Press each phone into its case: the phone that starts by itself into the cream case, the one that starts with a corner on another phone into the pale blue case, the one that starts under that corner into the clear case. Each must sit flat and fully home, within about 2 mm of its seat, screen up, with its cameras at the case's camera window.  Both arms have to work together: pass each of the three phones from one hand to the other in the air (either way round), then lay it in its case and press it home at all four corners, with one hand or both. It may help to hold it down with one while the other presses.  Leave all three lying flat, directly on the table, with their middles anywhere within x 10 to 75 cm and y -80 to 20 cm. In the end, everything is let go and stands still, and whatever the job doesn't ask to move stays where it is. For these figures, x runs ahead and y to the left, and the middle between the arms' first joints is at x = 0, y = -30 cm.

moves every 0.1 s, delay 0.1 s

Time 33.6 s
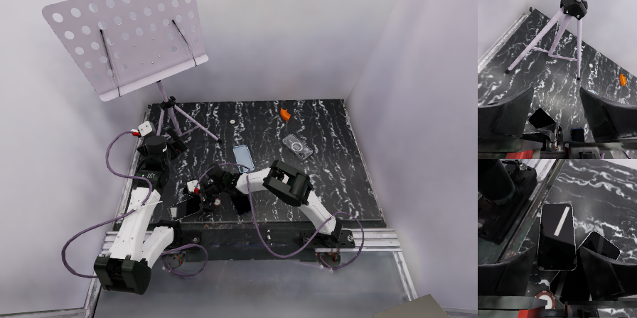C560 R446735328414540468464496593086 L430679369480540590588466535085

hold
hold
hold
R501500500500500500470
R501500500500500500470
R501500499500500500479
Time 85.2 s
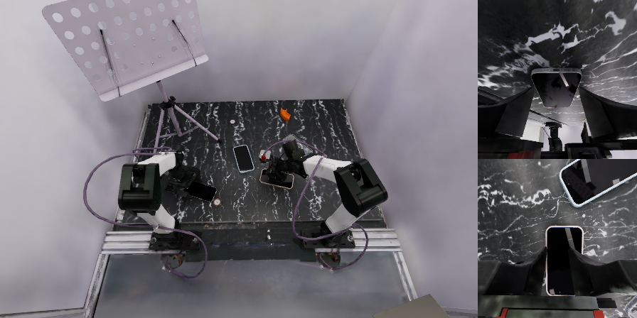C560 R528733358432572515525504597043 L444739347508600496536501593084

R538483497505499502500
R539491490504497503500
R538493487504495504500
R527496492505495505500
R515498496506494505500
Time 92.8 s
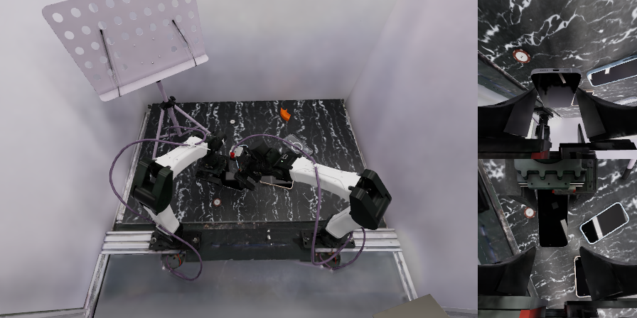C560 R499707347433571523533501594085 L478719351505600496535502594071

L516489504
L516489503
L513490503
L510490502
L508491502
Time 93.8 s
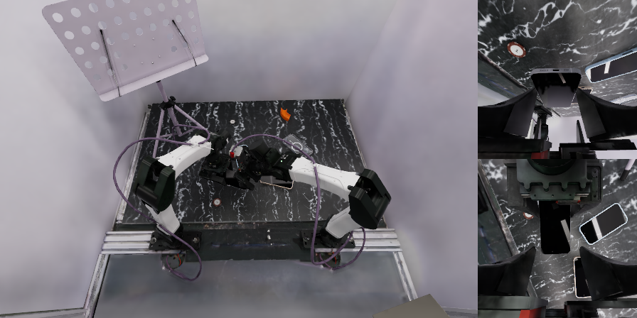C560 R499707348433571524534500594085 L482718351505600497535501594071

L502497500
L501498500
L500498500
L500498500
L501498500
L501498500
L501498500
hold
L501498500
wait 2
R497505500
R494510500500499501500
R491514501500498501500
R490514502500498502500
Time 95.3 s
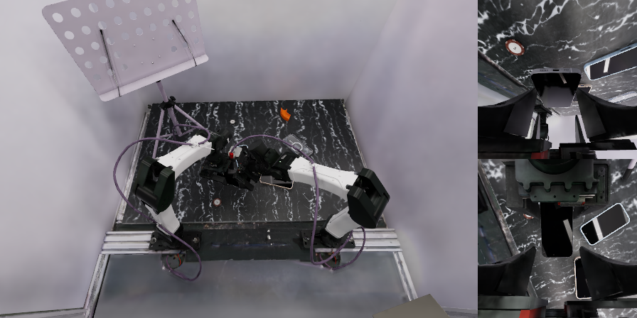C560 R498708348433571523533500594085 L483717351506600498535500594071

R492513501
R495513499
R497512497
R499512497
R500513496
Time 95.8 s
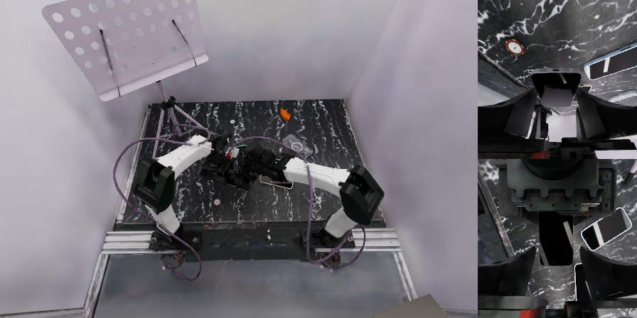C560 R495711349432570523533500595085 L483717351506600498535500594071

R501514497
R502514496
R502513496
R502511496
R501510496
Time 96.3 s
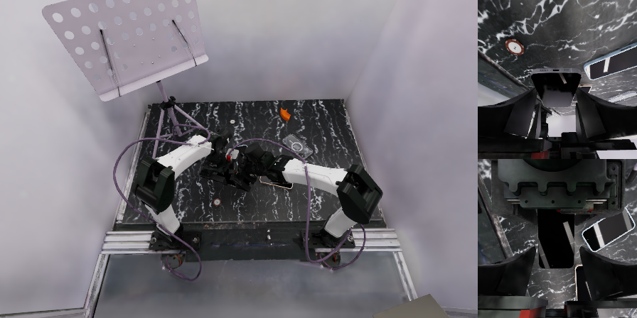C560 R495713349432570523533500595085 L483717351506600498535500594071

R501509496
R502508496
R502508496
R503508496
R502507496
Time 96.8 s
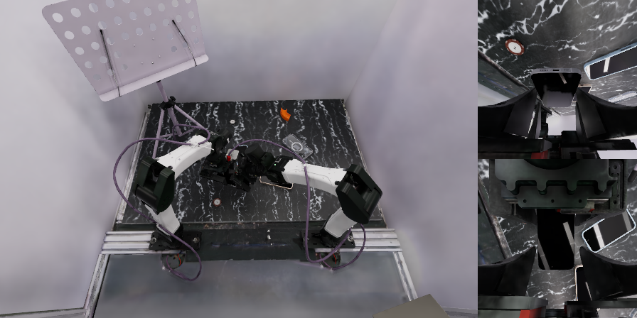C560 R495714349432570523533500595085 L483717351506600498535500594071

R501504497
hold
hold
hold
hold
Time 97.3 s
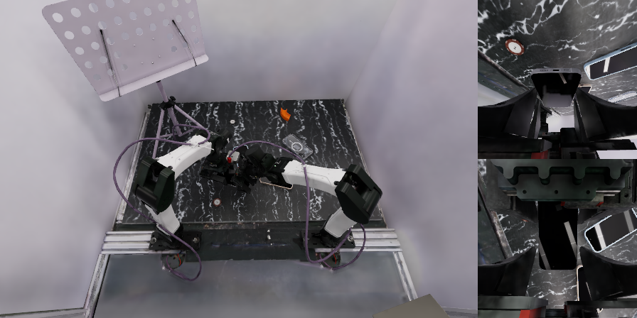C560 R495716348432570522532501595085 L483717351506600498535500594071

hold
hold
R501500500500500500470
R500500500500500500470
R500500500500500500479
R500499501500500500485
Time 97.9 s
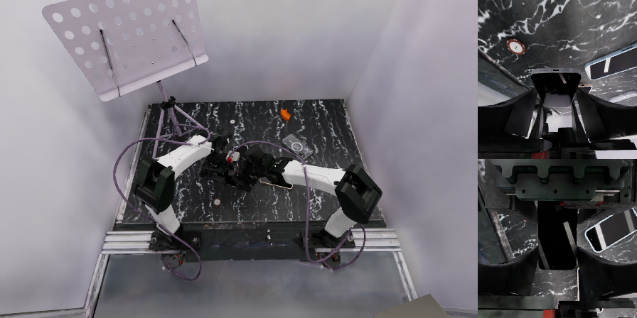C560 R495716348432570522532501595072 L483717351506600497535501594071

R500499501501500500485
R500499501500500500485
R500499501 L500500501500500501515
L499500501500500501515
L500500501500500501513
L498503499
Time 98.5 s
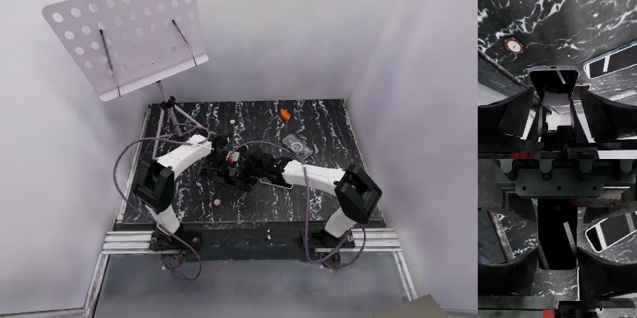C560 R496716348432570522532501595072 L484716352506600498535500594084

R499497501 L497505497
R499497501 L497505497
R499497501 L497504498
R499497501 L494495499
R499497501 L490486501
R511498504501502501490 L486479503
R522498507501503501490 L483475506
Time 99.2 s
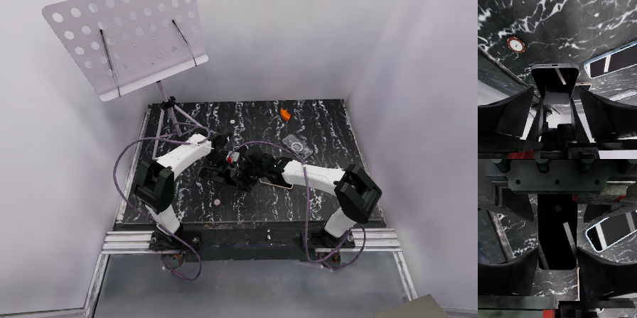C560 R496717348432570521532502595072 L483714351506600497535501594085

R534499511501507500490 L488483504
R541494518502511501490 L495491499
R540489521503512502490 L503496496
R540491521503512502490 L506498497
R541494521503513501490 L507500497
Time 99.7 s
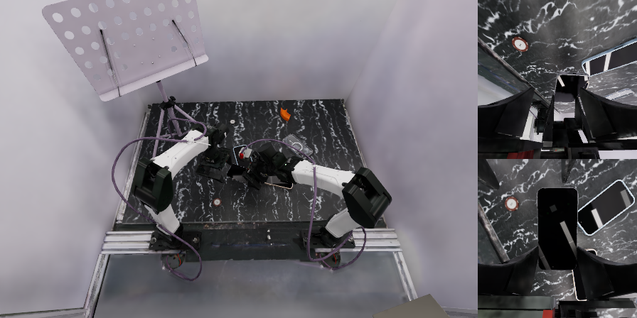C560 R507718351436572527541503591072 L481710352505600496534502594085

R542497520502513500490 L507501499
R542497521502513499490 L504501500
R542496522502513499490 L502501501
R542497522502513499490
R542498521502513499490
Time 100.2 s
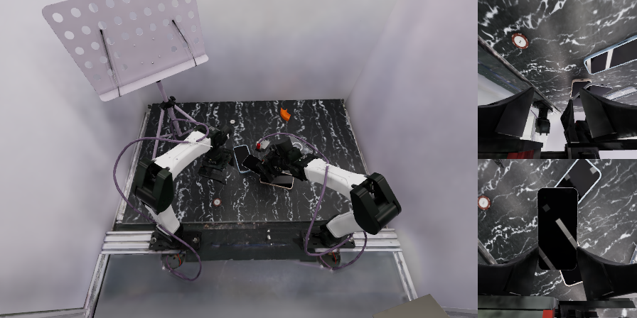C560 R525718361443571540559503581072 L483710351505600496535502594085

R540498519502512499490
R535498517502510499490
R528497513502507499490
R522497510502505499490
R518497507502504499490
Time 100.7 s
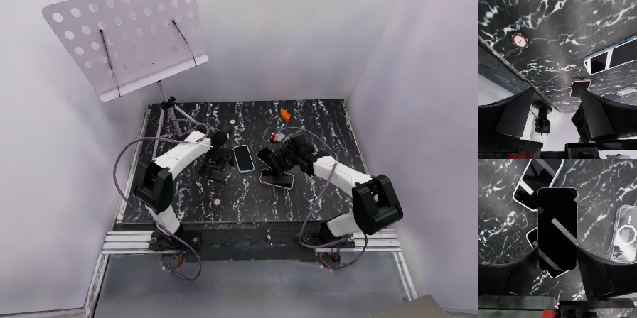C560 R538719368450572548571502570072 L483710351505600496535502594085

R516497506502503499490
R514497505502503499490
R512497505
R509497503
R509497503501501499490
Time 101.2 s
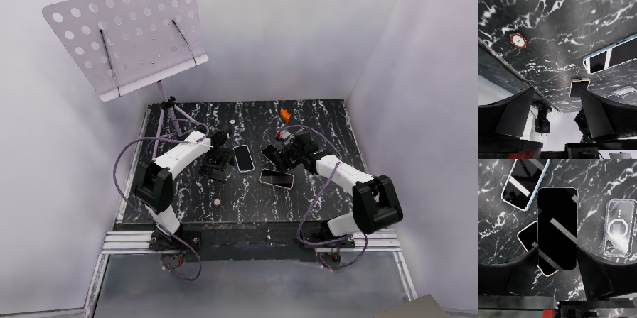C560 R543719371454572551575501566072 L483710351506600497535501594085

R509497503501502500490
R510498504
R508497504
R505497503
R502497502
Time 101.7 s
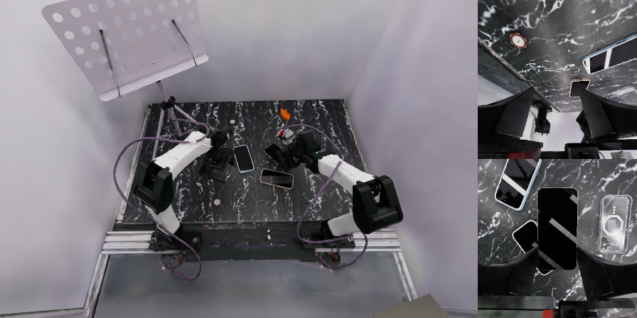C560 R546719372455572553577502563072 L483710351506600497535501594085

R501497501
R501497501
R501497501
R501497501
R501497501
R501497501
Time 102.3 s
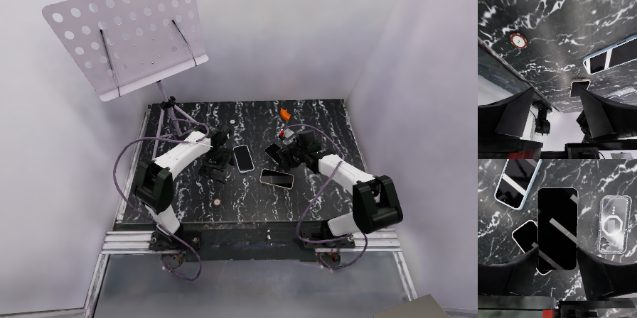C560 R546719372455572553577501564072 L483711351505600497535501594085

R500498501
R500498500
R500498500
R499498500
R500498500
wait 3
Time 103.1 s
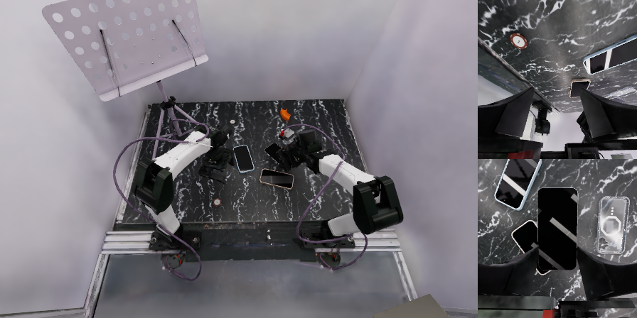C560 R547718373455572553577501564072 L483711351505600497535501594085

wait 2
R507502511500501499490
R515504521
R523506532
R527509540
R526510541
R516507529
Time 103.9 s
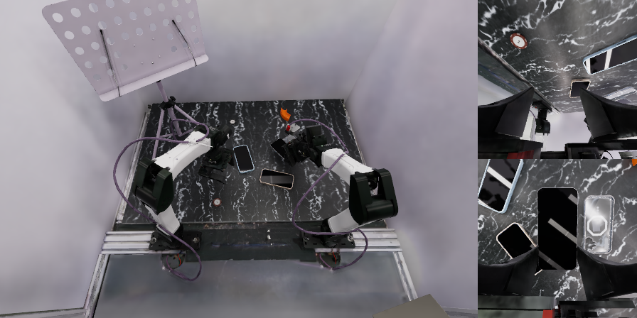C560 R555720381457572554579501561072 L483711351505600497535501594085

R514507527501497501490
R513507524501496501490
R515509527501497501490
R516510526
R508507518
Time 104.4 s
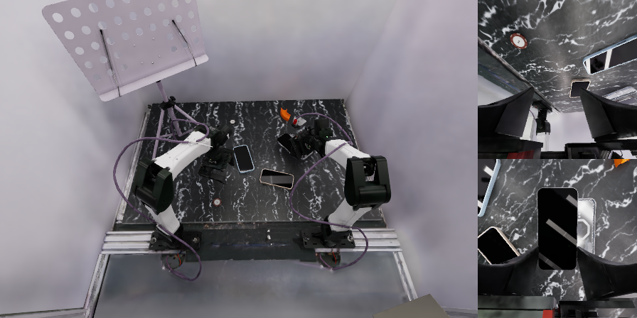C560 R563723390457572554579501561072 L483711351505600497535501594085

R505506515501497501490
R504505513501497501490
R506506513
R506508513
R505507512
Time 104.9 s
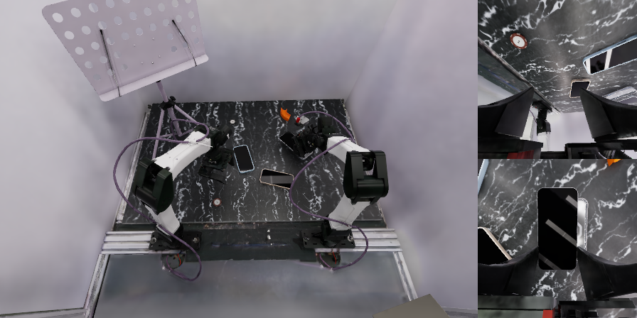C560 R567725394457572554578500562072 L483711351505600497535501594085

R504507511
R504507511
R504507510
R502506509
R500504508
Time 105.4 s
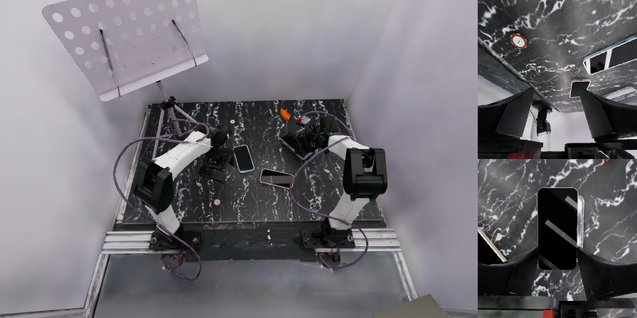C560 R569727395457573553578501562072 L483711351505600497535501594085

R498502508
R498502508
R498502508
R498502508
R498502507
R499501504
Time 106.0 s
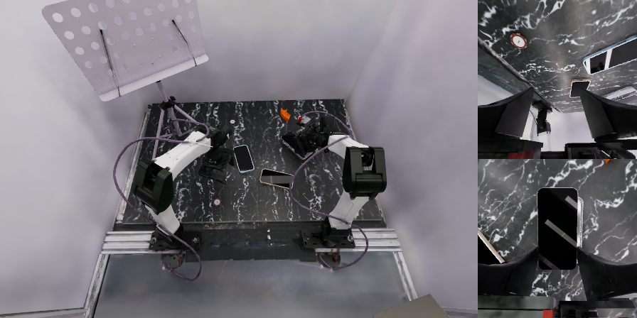C560 R569727396456572553578501563072 L483711351505600497535501594085

R500500502
hold
hold
hold
hold
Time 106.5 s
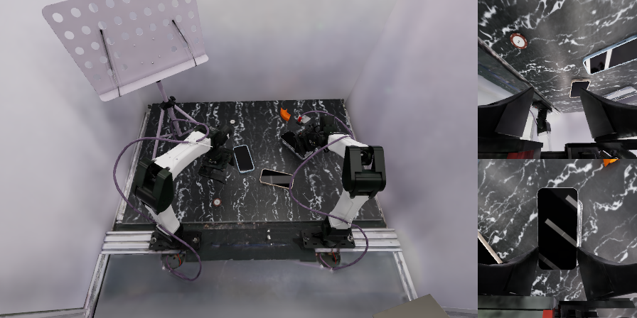C560 R569727397455572554577501563072 L483711351505600497535501594085

hold
R503502500
R506504501501501500490
R508506502
R509508502
R507510500501500501490
R506512499
R503509497
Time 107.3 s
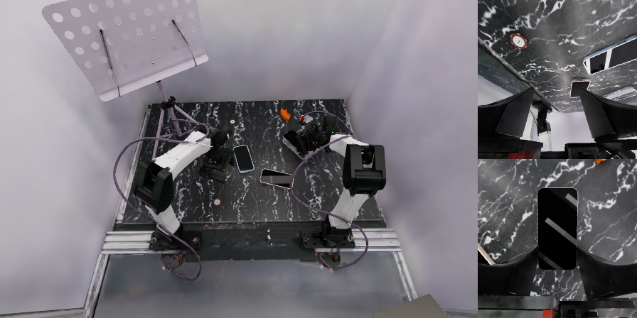C560 R572729399456570556578500562072 L483711351505600497535501594085

R501511495
R500512494
R499513493
R500515492
R499514491
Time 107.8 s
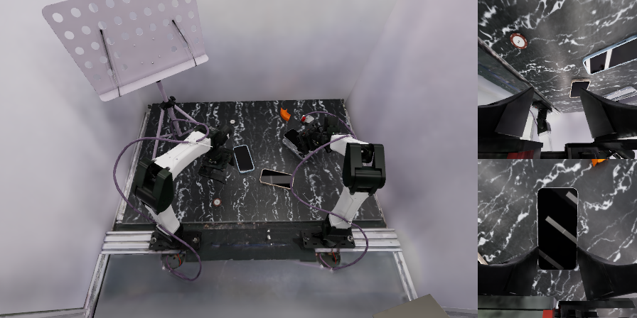C560 R573730401456569557578499563072 L483711351505600497535501594085

R499513490497499501490
R499512489497499501490
R499512489497500501490
R499511489497500500490
R498511489497500500490
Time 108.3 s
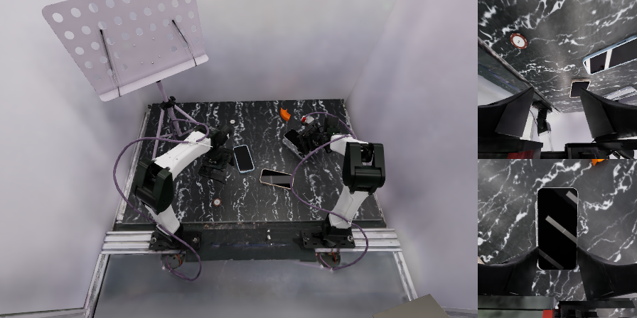C560 R574731401455569557578499563072 L483711351505600497535501594085

R498509491497500500490
R498505495
R499501498
hold
hold
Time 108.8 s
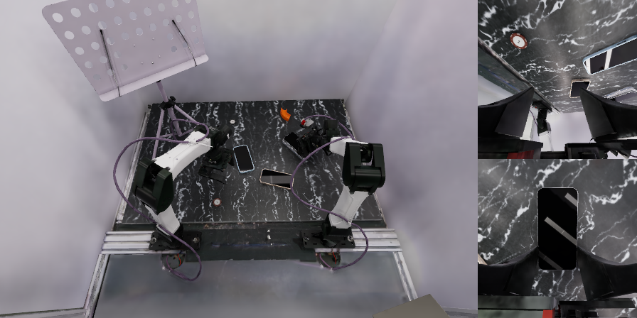C560 R573733398455570555578500563072 L483711351505600497535501594085

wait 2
R500500500500500500515
R500499500500500500515
R500500500500500500513
R500501499
R500501498
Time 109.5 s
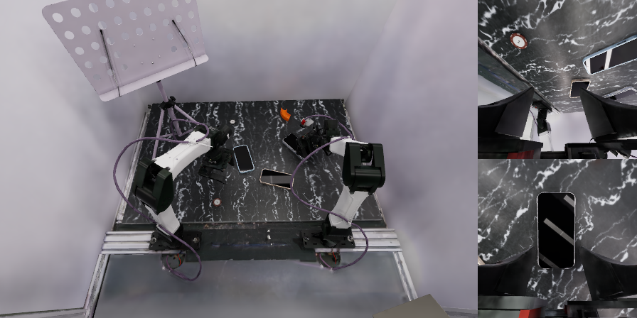C560 R573733399455570556578500563085 L483711351505600497535501594085

R500501498
R500501498
R500493497
R500485496500500501500
R490480508
R481474521
R479473529
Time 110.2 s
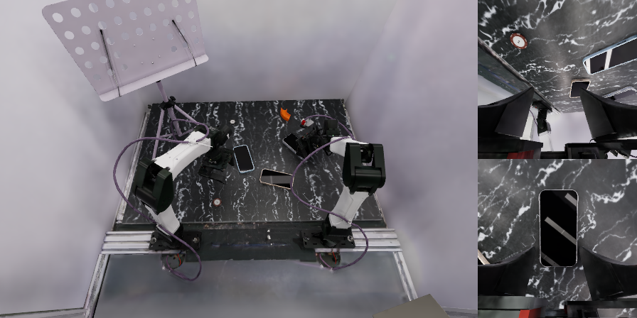C560 R573732399454570555578501563085 L483711351505600497535501594085

R473483533501501500460
R473502530497503499460
R478514524494504499469
R487521516494505498495
R495521511496505498500
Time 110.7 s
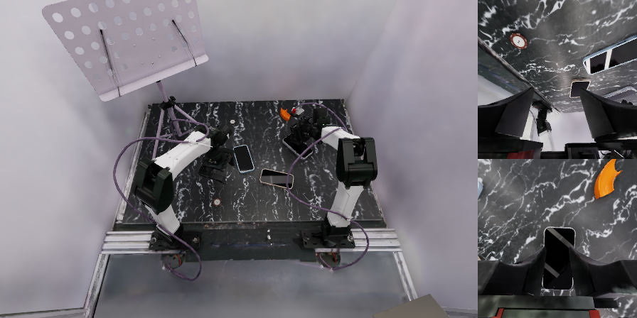C560 R562726410451567556575499566045 L483711351505600497535501594085

R502521508498505498500
R502521509500505498500
R501520509501504498500
R501521507501504498500
R501525504500503498500
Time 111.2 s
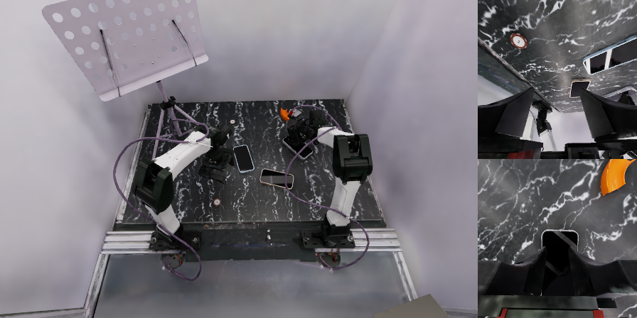C560 R561733412452569555576501565043 L483711351505600497535501594085

R501529501499503499500
R502526499498503498500
R502525496496503498500
R502523494495503498500
R502523492495503498500
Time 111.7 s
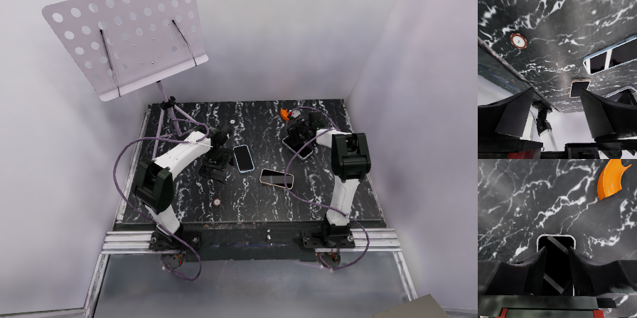C560 R561735415452566558576498565043 L483711351505600497535501594085

R502523492494503498500
R502523491494503498500
R502503491493503498500
R503484489493503498500
R503473488493502498500
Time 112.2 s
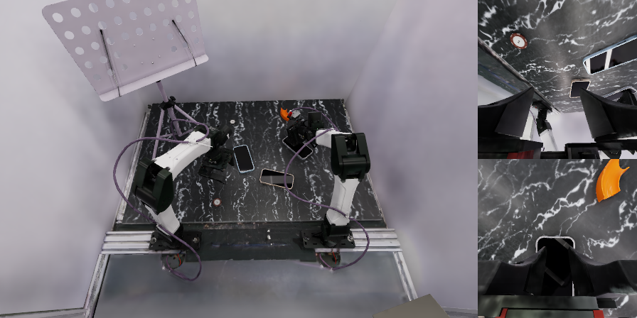C560 R561735416452565559576498565043 L483711351505600497535501594085

R503463489494502498500
R512464481497502499500
R520465476
R524466476504501500500
R529470474506500500500
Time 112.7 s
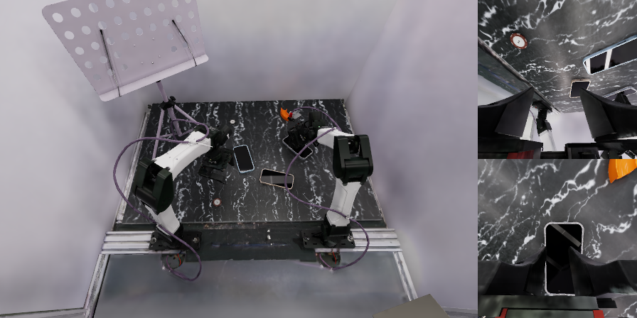C560 R563734406455573551578504563043 L483711351505600497535501594085

R531474477508499501500
R529478474509497501500
R521482484510496502500
R513485495511496501500
R505491505510496501500
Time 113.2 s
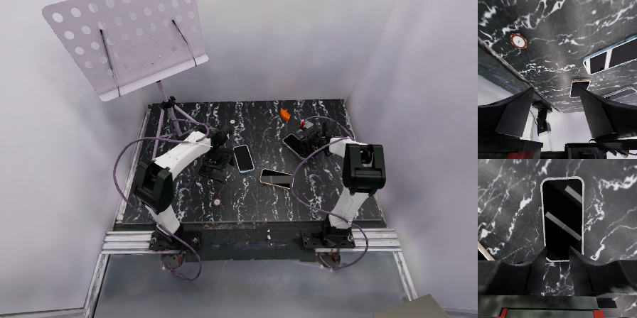C560 R573735394457575551580505560043 L483711351505600497535501594085

R503497507509496500500
R503503507507497500500
R503509506506498499500
R504515506505498499500
R504521502
